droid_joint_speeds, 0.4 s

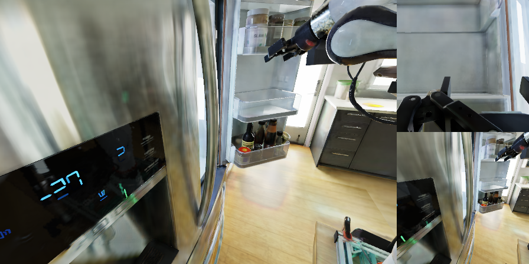R joints -35 -40 5 -124 -2 145 7, 455 -244 588, 72 -50 -48, 57 82 0, 84. Camera 322 455 607, 52 -74 -43, -82 -57 -3

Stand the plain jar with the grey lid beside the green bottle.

[0.02, 0.23, -0.28, 0.68, 0.09, -0.49, -0.29, 0.05]
